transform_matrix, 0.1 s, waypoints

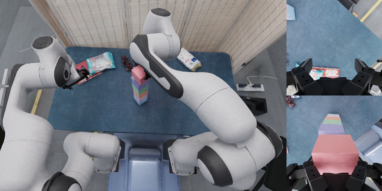R 355 28 415, -18 20 -96, -74 -67 0, 66. L 311 360 365, 1 0 -100, -61 79 0, 85. Camera -39 12 1123, 36 0 -93, 3 -100 0
right matrix: 0.643 -0.744 -0.183 0.355 -0.716 -0.668 0.203 0.028 -0.273 0.000 -0.962 0.415; gripper: 0.066
left matrix: -0.793 -0.609 0.006 0.311 -0.609 0.793 0.002 0.360 -0.006 -0.002 -1.000 0.365; gripper: 0.085

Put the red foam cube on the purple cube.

right matrix: 0.619 -0.767 -0.170 0.357 -0.740 -0.642 0.202 0.033 -0.264 0.001 -0.965 0.414; gripper: 0.025
left matrix: -0.798 -0.603 -0.001 0.311 -0.603 0.798 0.001 0.360 0.000 0.002 -1.000 0.365
